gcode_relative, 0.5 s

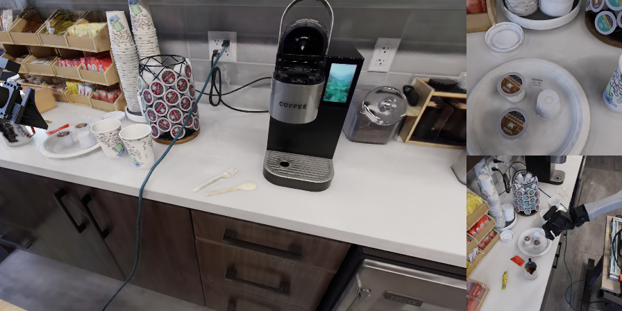R 469 160 131, 72 -20 -66, -26 -97 2, 65. Camera 70 -580 453, 77 24 -59, 30 -95 0

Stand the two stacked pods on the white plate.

M2
